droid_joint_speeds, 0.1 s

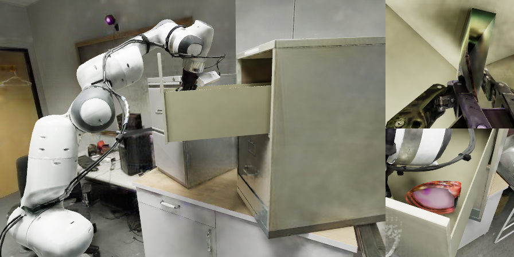R joints 10 15 -34 -58 39 71 -102, 591 -21 552, 13 47 -88, -99 0 -15, 27. Camera -170 -598 659, 80 55 -23, 56 -83 -5

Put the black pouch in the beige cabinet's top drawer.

[-0.01, 0.02, 0.00, 0.03, 0.01, -0.02, 0.01, 0.50]
